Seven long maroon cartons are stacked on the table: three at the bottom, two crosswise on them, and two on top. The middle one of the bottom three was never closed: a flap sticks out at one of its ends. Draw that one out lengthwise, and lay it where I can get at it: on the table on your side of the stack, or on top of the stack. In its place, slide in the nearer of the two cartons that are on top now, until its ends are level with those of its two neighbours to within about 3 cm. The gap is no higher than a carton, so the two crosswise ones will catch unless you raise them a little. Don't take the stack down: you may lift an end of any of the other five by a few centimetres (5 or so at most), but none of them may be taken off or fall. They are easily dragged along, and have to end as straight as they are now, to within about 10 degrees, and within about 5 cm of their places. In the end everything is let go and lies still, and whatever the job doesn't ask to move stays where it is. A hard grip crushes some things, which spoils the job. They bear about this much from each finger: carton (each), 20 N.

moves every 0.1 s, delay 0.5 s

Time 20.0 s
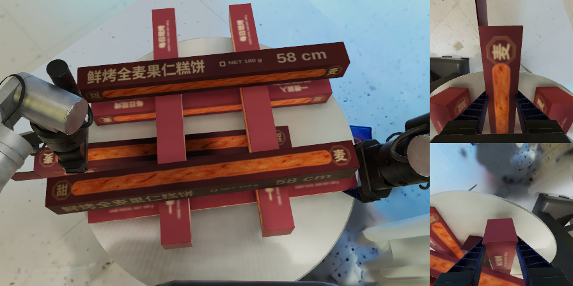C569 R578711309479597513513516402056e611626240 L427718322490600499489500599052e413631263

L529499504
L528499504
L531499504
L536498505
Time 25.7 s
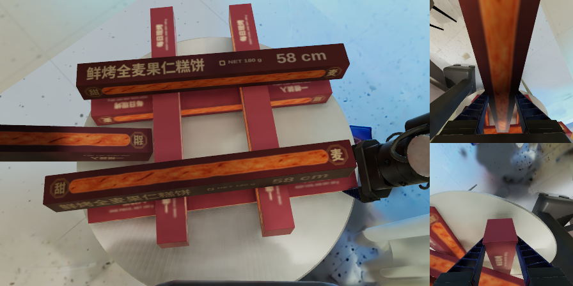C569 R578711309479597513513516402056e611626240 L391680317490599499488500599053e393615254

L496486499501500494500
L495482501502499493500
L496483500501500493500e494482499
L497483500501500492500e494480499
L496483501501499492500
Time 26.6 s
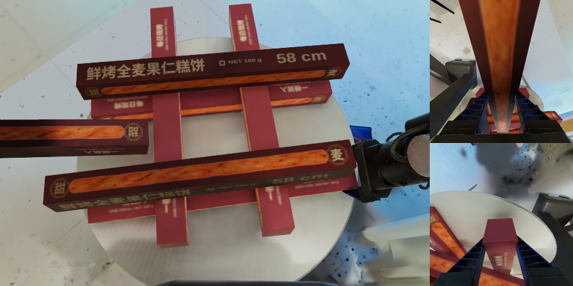C569 R578711309479597513513516402056e611626240 L389673317501600499489501599053e391609254

L501490501501499495500e500488502
L501497502e498492499
L498501500
hold
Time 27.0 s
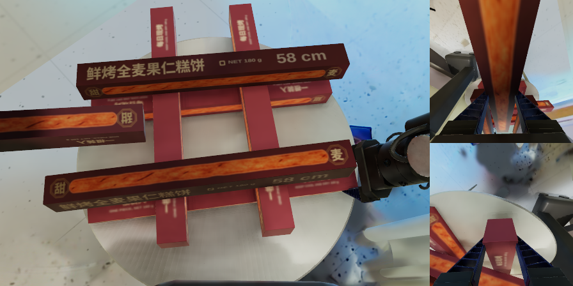C569 R578711309479597513513516402056e611626240 L389667317512599501488501599053e390605254

hold
hold
hold
hold
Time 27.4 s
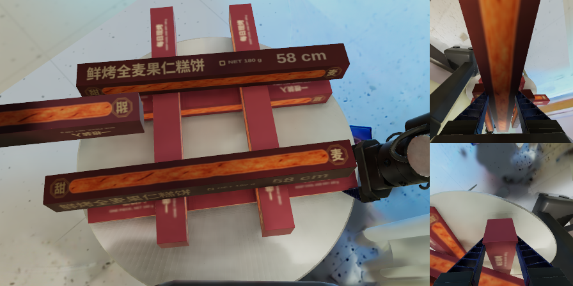C569 R578711309479597513513516402056e611626240 L389662317520598502488501599053e390601254

L515498502
L530496504
L529496504
L529497500
L534498496e495495493
L536498495e494492493
L520499495
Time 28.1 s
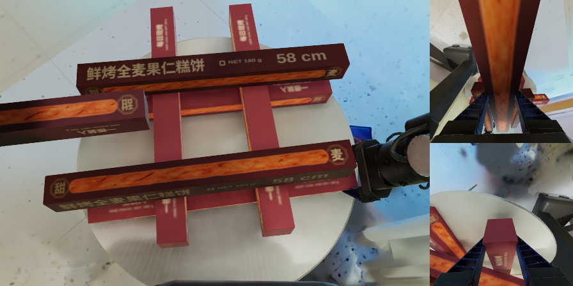C569 R578711309479597513513516402056e611626240 L393662317520598502486501599053e390602254

L521499491
L526499486
L532500484
L520500489e496491494
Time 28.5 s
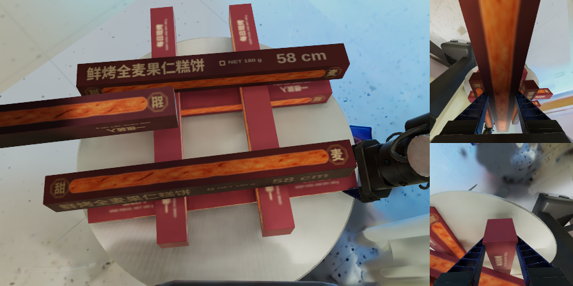C569 R578711309479597513513516402056e611626240 L407660317521598502486500599053e388602252

L520500489e496489494
L525500485
L532500482
L519500487
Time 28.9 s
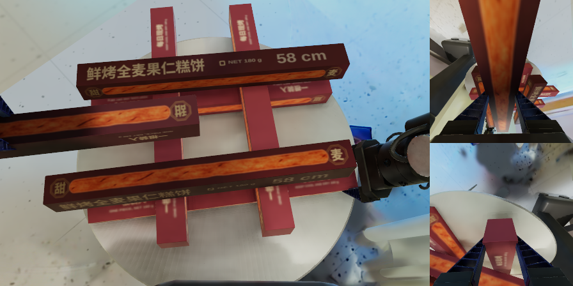C569 R578711309479597513513516402056e611626240 L417660313520598502487501599052e386600249

L520500488
L526500485
L531500482
L520501488
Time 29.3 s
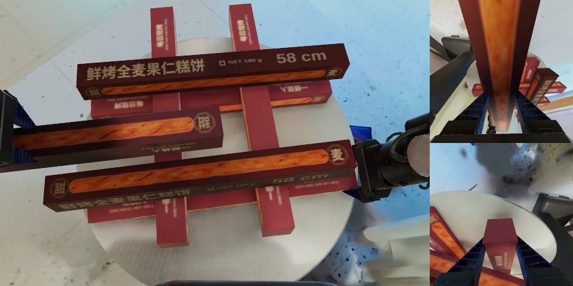C569 R578711309479597513513516402056e611626240 L427660307520598502487501599052e385598247

L521501488
L528501484
L534501481
L523501488
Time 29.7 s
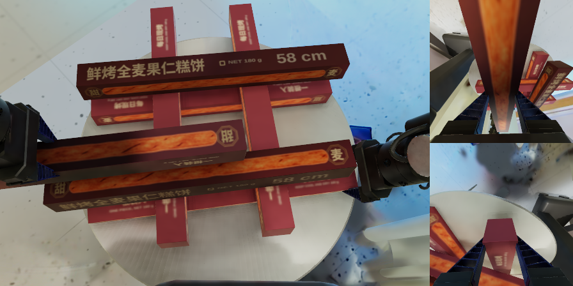C569 R578711309479597513513516402056e611626240 L437660301520598502486501599052e384598246

L523502487
L529503483
L534502479
L523501486
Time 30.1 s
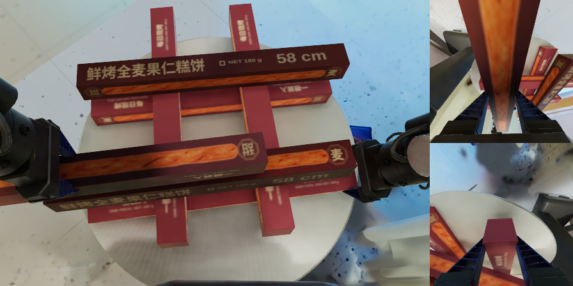C569 R578711309479597513513516402056e611626240 L446660294519598502486500599052e385598247

L522502486
L527503482
L532503477
L521502485
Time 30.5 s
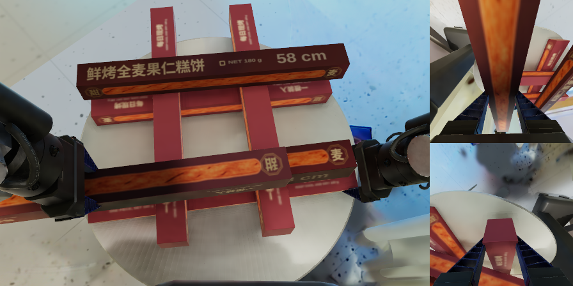C569 R578711309479597513513516402056e611626240 L456660288519598502486500599052e387600250

L521502485
L527503481
L532503477
L521502485
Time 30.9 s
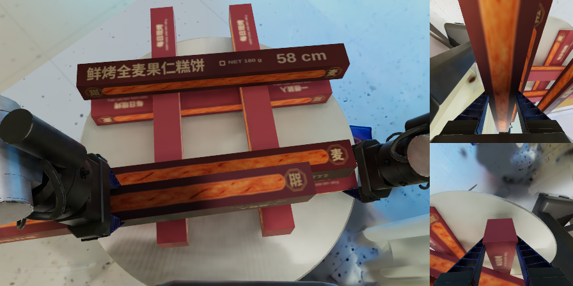C569 R578711309479597513513516402056e611626240 L466661281520598502486500599052e390603255

L520503485
L526506482
L531507478
L520504485e519498514
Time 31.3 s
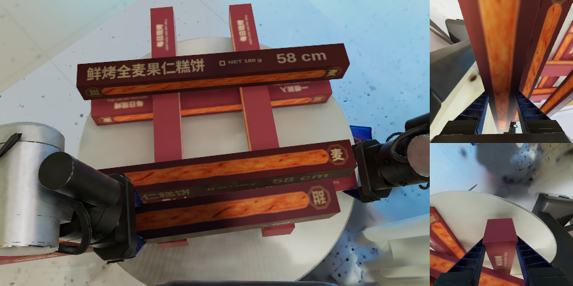C569 R578711309479597513513516402056e611626240 L476662274520598502486500599052e396606261

L519509487e517499511
L522517487
L527521481
L517513487
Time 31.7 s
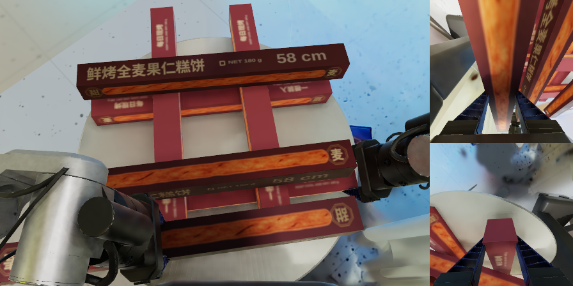C569 R578711309479597513513516402056e611626240 L485664267520598502486500599052e405610267

L513517492
L515527495
L517532490e515519499
L511521493e510510500
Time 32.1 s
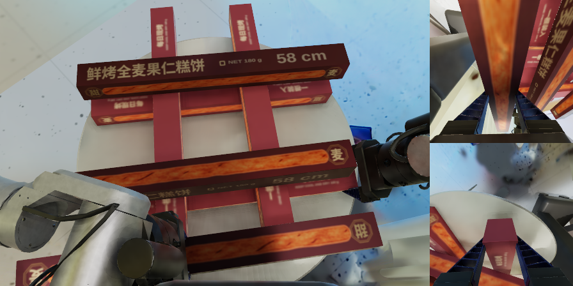C569 R578711309479597513513516402056e611626240 L494669262520598503486500599052e414612273

L509522496
L511530498
L510535495
L507523496
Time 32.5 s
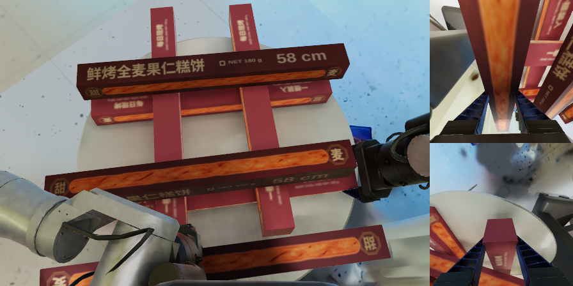C569 R578711309479597513513516402056e611626240 L500678259520598503487499599052e421619274

L507523497e504519491
L511529499e506523488
L510533496
L508528498
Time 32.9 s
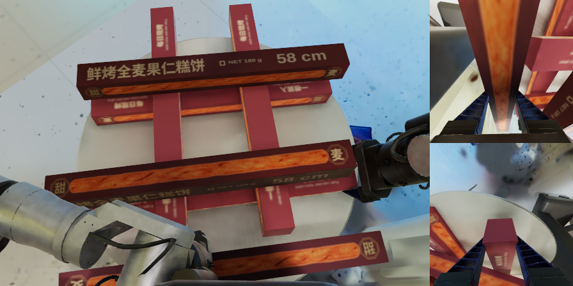C569 R578711309479597513513516402056e611626240 L503688258520598503487500599052e423623273

L506524499
L505519499
L504511498
L504509499
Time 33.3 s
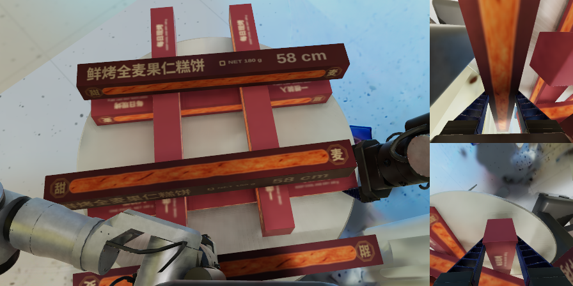C569 R578711309479597513513516402056e611626240 L506701258520598503487500599052e425632269

L505509500
L505509499e502509493
L505507499e502509493
L504506499
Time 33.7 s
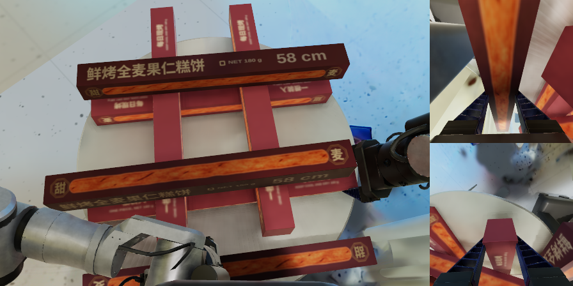C569 R578711309479597513513516402056e611626240 L507710258519598502487500599052e426636266

L504505500
L505505499
L505505499
L505504498
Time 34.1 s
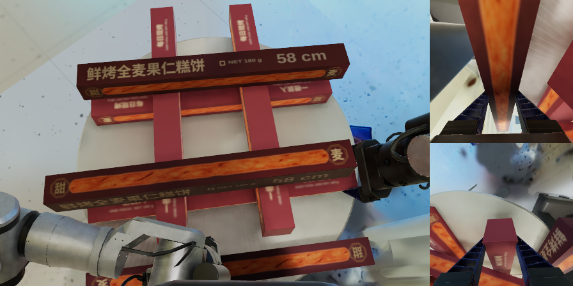C569 R578711309479597513513516402056e611626240 L507714259519598502487500599052e426638265

L504502498
L503500498
L503500498
L503500498
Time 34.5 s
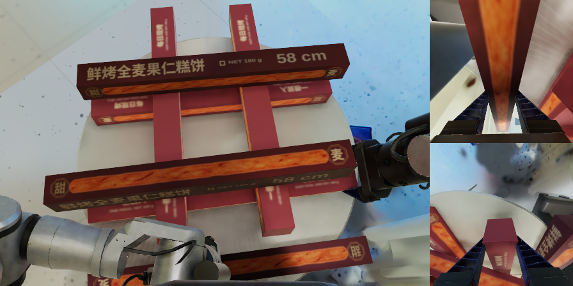C569 R578711309479597513513516402056e611626240 L508716259519598502487500599052e426639263

L503500498
L503500498
L502500498
L502500498
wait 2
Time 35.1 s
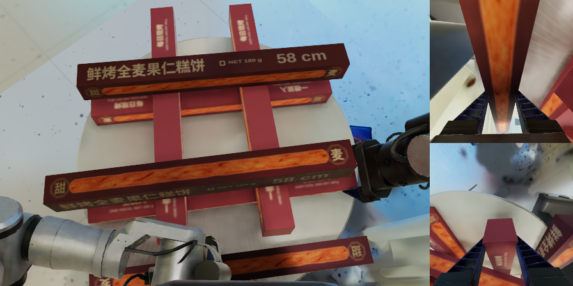C569 R578711309479597513513516402056e611626240 L508717259520598502487500599052e427639263

hold
L500500500500500500530
L500501500500500500530
L500500500500500500518
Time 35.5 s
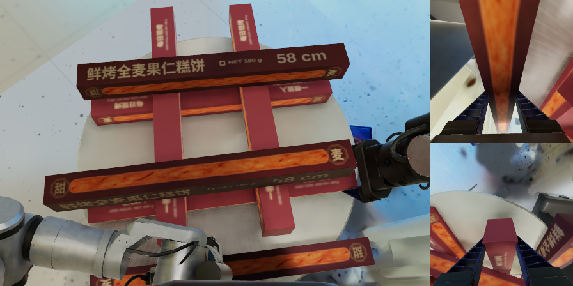C569 R578711309479597513513516402056e611626240 L509717259520598502487500599052e427640263

L500498501
L500481501
L500464501
L499453508500500502500
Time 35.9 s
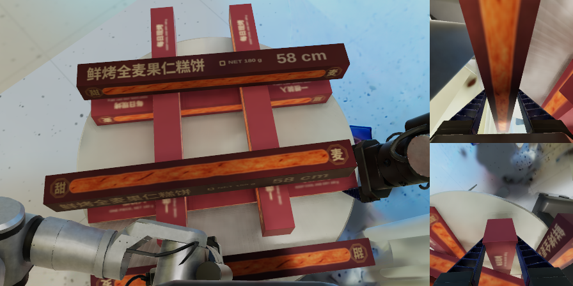C569 R578711309479597513513516402056e611626240 L509717259520598502488500599071e427640263

L496450513499500504500
L497448517499501505500e513479518
L497449518499501506500e517475519
L500449517498500506500
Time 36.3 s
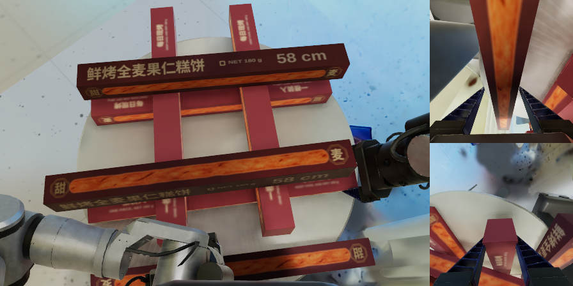C569 R578711309479597513513516402056e611626240 L509712258520598501488501599081e428638265

L499448519499500507500
L495456528499500506500
L490465537499500506500e501457514
L485482540499499504500e491463509
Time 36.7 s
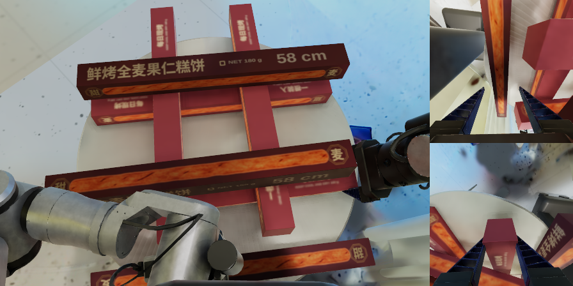C569 R578711309479597513513516402056e611626240 L507692261513599498489504599081e432629272

L484494541
L483500535500498502500
L483500534e490482501
L483500533500498502500e491479502
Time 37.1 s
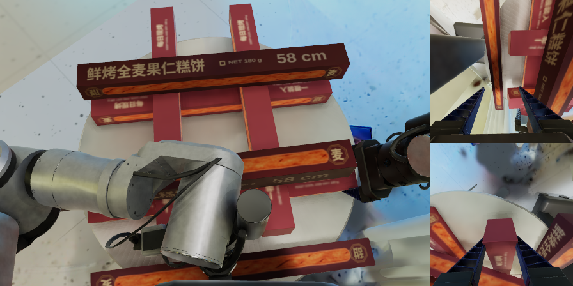C569 R578711309479597513513516402056e611626240 L506673270503600494490506599081e438617278

L484500530
L489499523
L490499519
L491499516500499501500e498487501
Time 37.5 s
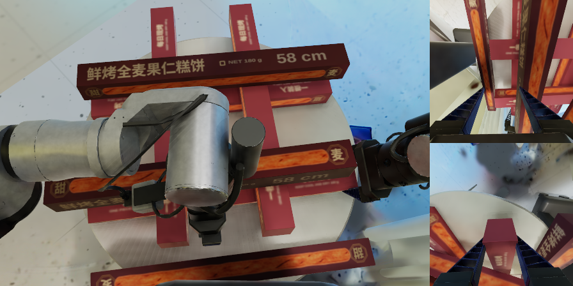C569 R578711309479597513513516402056e611626240 L501670284500600493491507599081e435608280

L492499514e498485501
L492499514
L493499511
L494499509
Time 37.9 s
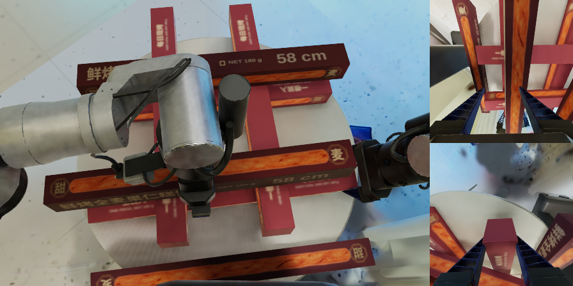C569 R578711309479597513513516402056e611626240 L497671294498600493490507599081e433603281

L494498509
L494498509e499490500
L494499509e499488500
L494499508
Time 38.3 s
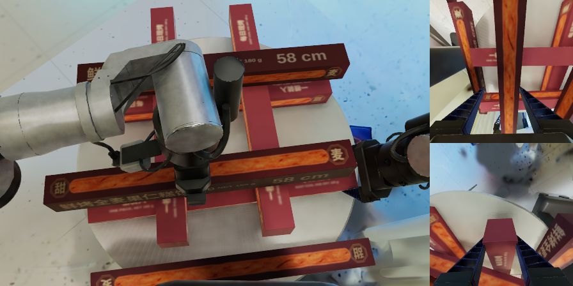C569 R578711309479597513513516402056e611626240 L495671298497600493490507599081e433600281

L496498505
L497498503
L497498503
L497499503
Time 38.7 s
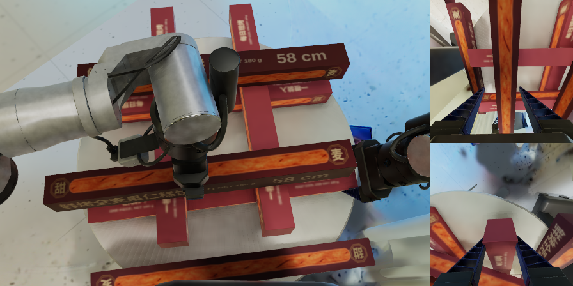C569 R578711309479597513513516402056e611626240 L494671300498600492490507599081e433599281

L497499503
L498499502
L498499501
hold
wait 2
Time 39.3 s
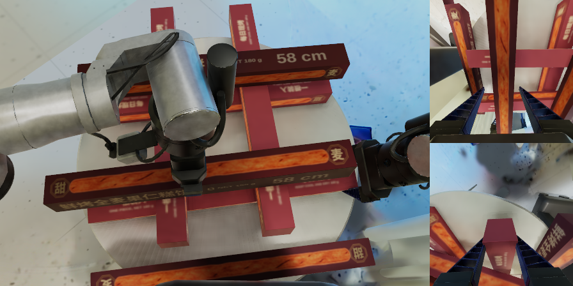C569 R578711309479597513513516402056e611626240 L493671302497600493490507599081e433597281

hold
L500510500499500501500
L500518499
L501519497
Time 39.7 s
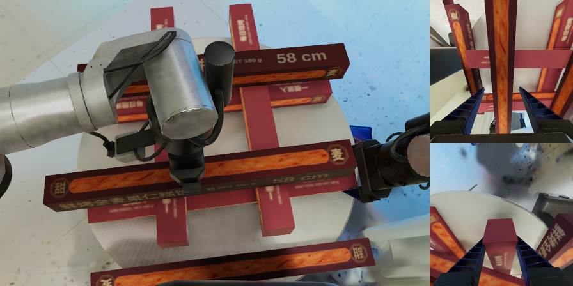C569 R578711309479597513513516402056e611626240 L493671302497600493489507599081e432597281

L503515497
L503513497
L503512497
L502510497
L503508497
L503507497
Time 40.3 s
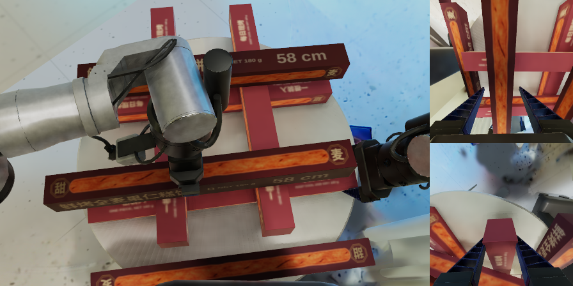C569 R578711309479597513513516402056e611626240 L492675302497600493488507599081e433599281

L503507498500501500495
L503507498500501500495
L503507497499501500490
L503505497499501500490
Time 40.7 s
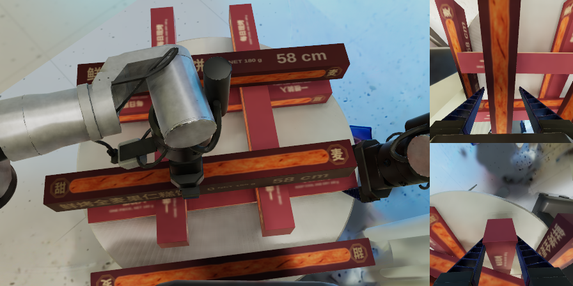C569 R578711309479597513513516402056e611626240 L492680302497600493488507599081e433601281

L503503498500500500490
L503502498500500500490
L503502497500501500490
L503502497500501500490
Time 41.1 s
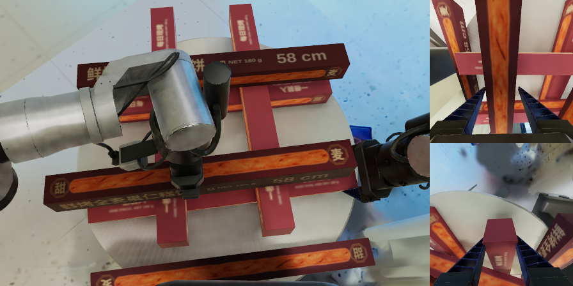C569 R578711309479597513513516402056e611626240 L492682302497600493489507599075e433602281

L503502497499501500490
L503501498499501500490
L501500499500500500490
L500500499500500500490
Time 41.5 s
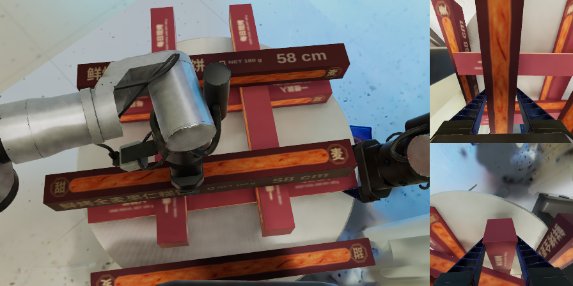C569 R578711309479597513513516402056e611626240 L492682302497600493488507599060e433603281

L500500499500500500495
L500500500500500500495
L500500500500500500495
L491488501500500501505
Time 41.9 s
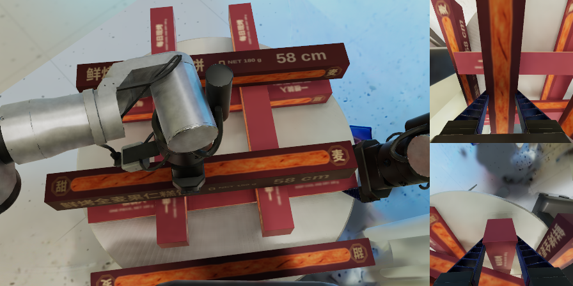C569 R578711309479597513513516402056e611626240 L493683302497600493489507599052e433603281

L482476501
L470481506
L465493507502500501500
L462499506502499502500
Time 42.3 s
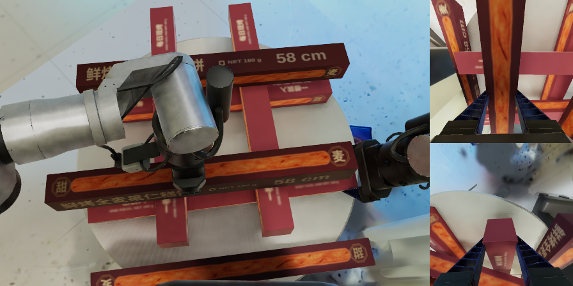C569 R578711309479597513513516402056e611626240 L493683302497600493489507599052e433603281

L476499504
L476499504
L468499506501500502500
L461499507501498502500
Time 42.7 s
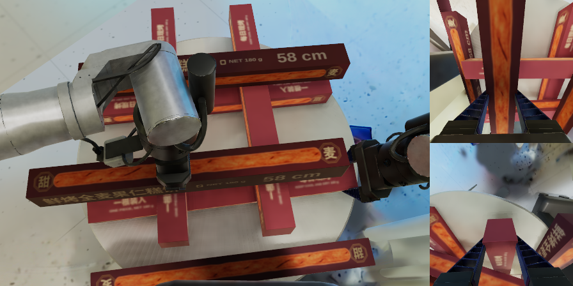C569 R578711309479597513513516402056e611626240 L485677302496600493490507599052e427600280

L475499504
L475499504501499501500
L469499505502500501500
L461499507502499502500
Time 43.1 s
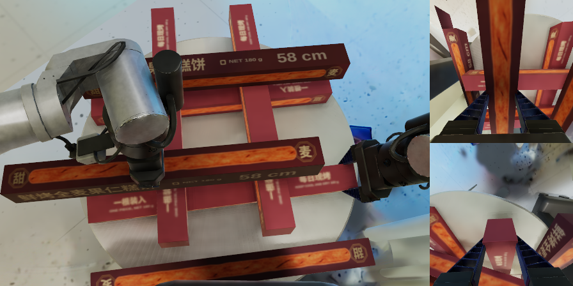C569 R578711309479597513513516402056e611626240 L473677304494600494490506599052e419599277

L475499505
L475499505
L468499506502499501500
L461499506502498502500
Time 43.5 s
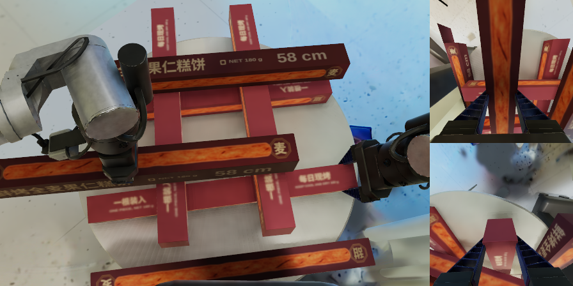C569 R578711309479597513513516402056e611626240 L462677305492600494489505599052e412597274

L476499504
L475499504501499502500e489502491
L467498506
L459498506
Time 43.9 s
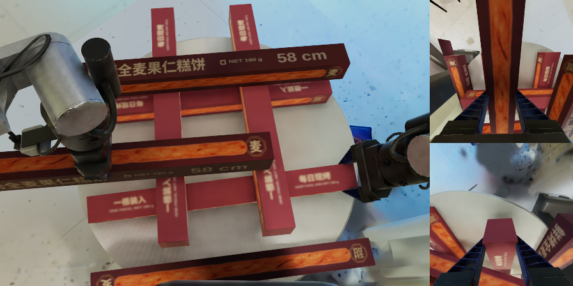C569 R578711309479597513513516402056e611626240 L450677307490599496490503599052e405596269

L474498505
L475499504502498501500
L468498505
L460498506
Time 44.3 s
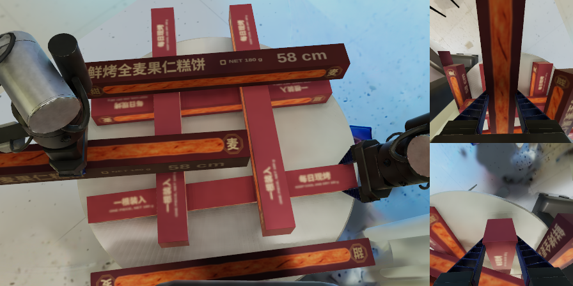C569 R578711309479597513513516402056e611626240 L441677308489599497490502599052e400596266

L474498505
L474498504
L467498505
L459498506
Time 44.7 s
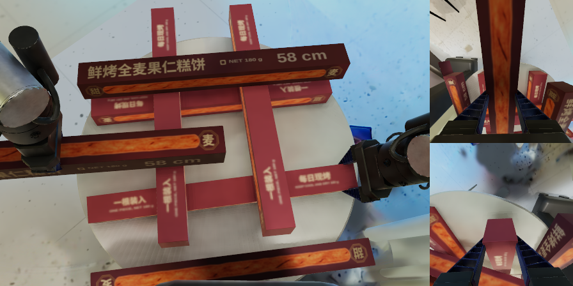C569 R578711309479597513513516402056e611626240 L427677310488599498490501599052e395595261

L474498504e495504494
L474498504e496504495
L467499505
L460499505
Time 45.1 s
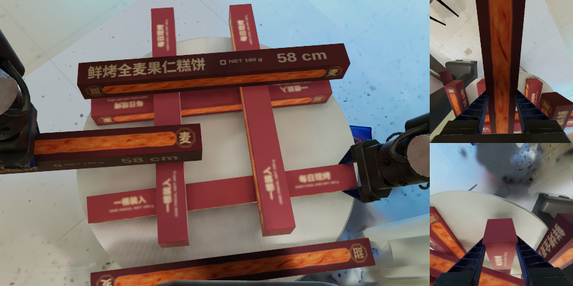C569 R578711309479597513513516402056e611626240 L416678312488599498490501599052e392594258

L473497504
L477507503
L474516504
L471521502
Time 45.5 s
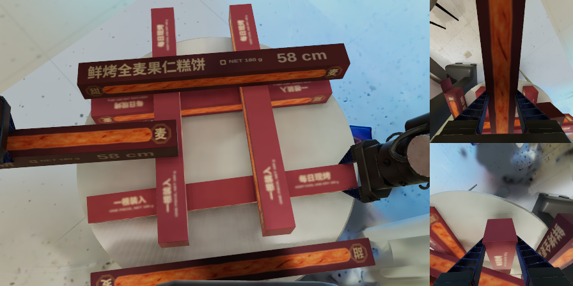C569 R578711309479597513513516402056e611626240 L404678314488599498490501600052e390594255

L485528502
L495534501
L500536500
L498522500
